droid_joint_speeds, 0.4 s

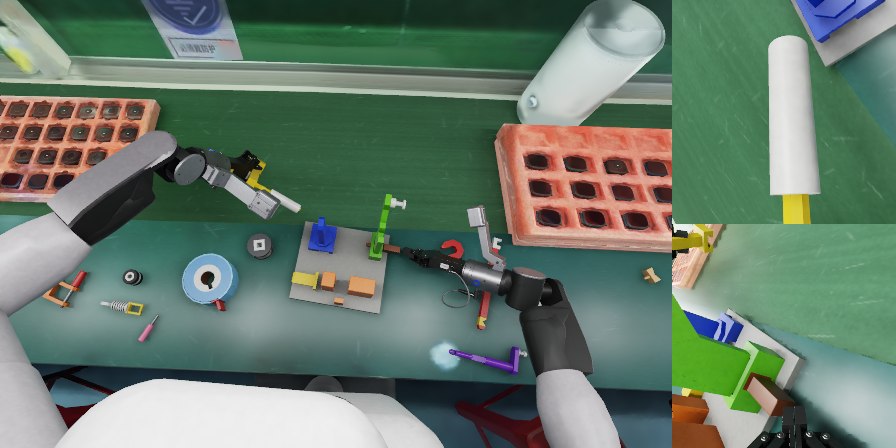R joints -10 40 -6 -82 50 38 49, 363 -192 26, 36 82 -44, 35 -55 -75, 0. L joints -60 50 77 -89 19 2 -52, 520 172 101, 39 -27 -88, -71 52 -47, 20. Camera 142 -32 841, 33 1 -94, 4 -100 0

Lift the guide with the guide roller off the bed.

[0.00, 0.00, 0.00, 0.00, 0.00, 0.00, 0.00, 1.00, -0.14, -0.30, 0.18, 0.76, 0.91, -0.88, 0.20, 0.93]
